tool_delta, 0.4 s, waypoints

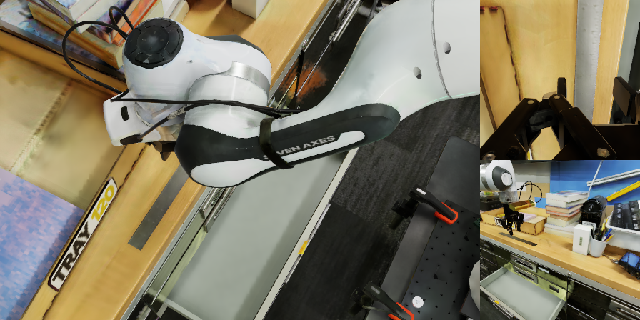R -98 913 388, 0 100 0, 87 0 -49, 48. Camera 1300, 0 92 39, 100 0 0

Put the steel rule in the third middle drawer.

R500499542500500500499
